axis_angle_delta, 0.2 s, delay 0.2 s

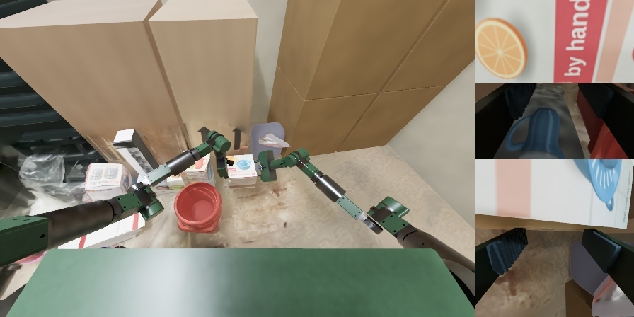R 666 -99 205, 42 41 -81, 86 11 50, 72. L 637 71 214, 2 -13 -99, -99 -12 0, 55. Base. Camera 139 1 972, 62 1 -79, 0 -100 -1

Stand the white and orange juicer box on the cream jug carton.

right position: -0.2 0.2 1.0; rotation: 0.50 0.18 -0.85 0.4; gripper: 7.1
left position: -0.1 0.1 1.0; rotation: 0.40 0.16 -0.91 0.2; gripper: 5.3
base: 0.0 0.0 0.0
